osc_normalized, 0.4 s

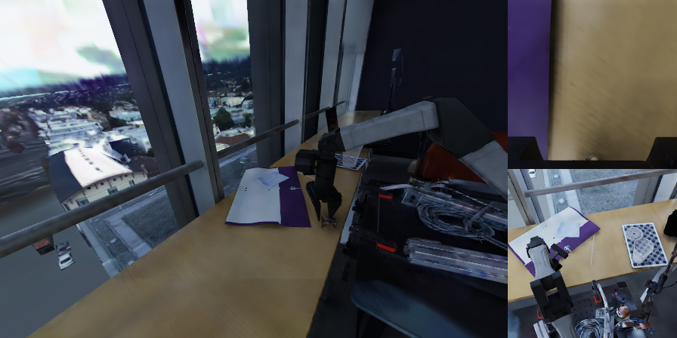R 445 116 16, 4 -6 -100, -81 -59 0, 36. Camera 350 599 412, 56 -72 -41, -81 -59 -7

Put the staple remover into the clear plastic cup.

[0.002, -0.001, 0.020, 0.007, -0.007, 0.002, 1.00]
